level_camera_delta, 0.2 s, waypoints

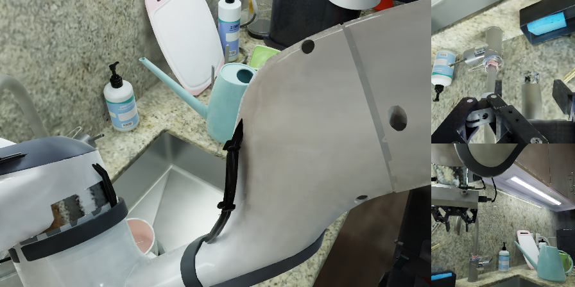R -298 475 321, -31 70 64, -89 2 -46, 60. Camera 871, 0 74 67, 100 0 0

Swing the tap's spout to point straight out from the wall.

R491506507499498502460
